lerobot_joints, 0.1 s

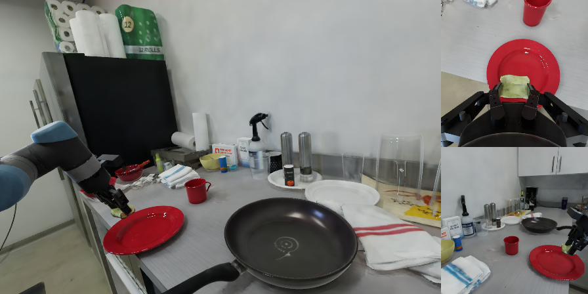R joints -188 -104 140 -146 -81 -21, 411 115 112, 36 10 -93, 26 -97 -1, 53. Camera 272 -533 392, 66 71 -22, 70 -70 -14
{"j1.pos": -188.0, "j2.pos": -104.4, "j3.pos": 139.9, "j4.pos": -145.6, "j5.pos": -81.4, "j6.pos": -21.4, "grip.pos": 62}

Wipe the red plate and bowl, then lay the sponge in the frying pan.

{"j1.pos": -186.4, "j2.pos": -102.8, "j3.pos": 137.6, "j4.pos": -144.5, "j5.pos": -81.0, "j6.pos": -23.4, "grip.pos": 15}
